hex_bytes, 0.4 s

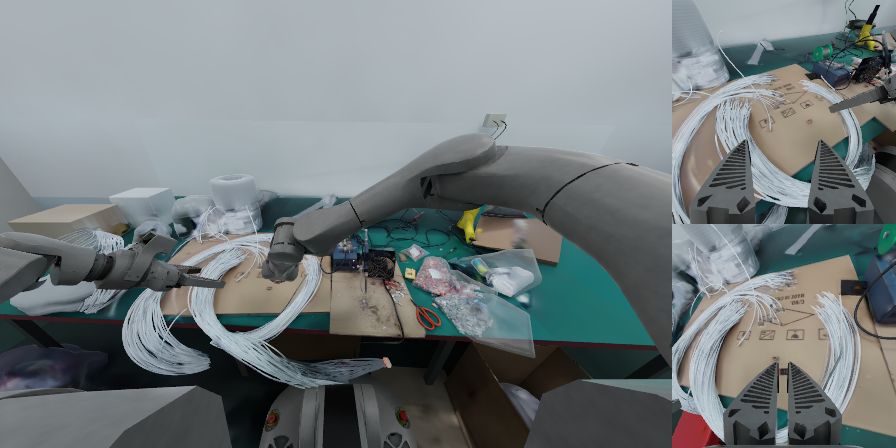R -201 488 497, -31 81 49, 95 28 15, 16. L -403 442 455, 35 71 62, 88 0 -48, 119. Base. Camera 586, 1 47 88, 100 -1 0

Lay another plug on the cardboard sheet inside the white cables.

7216CFA2C80A80088BE6C80080080080080080001A800800800
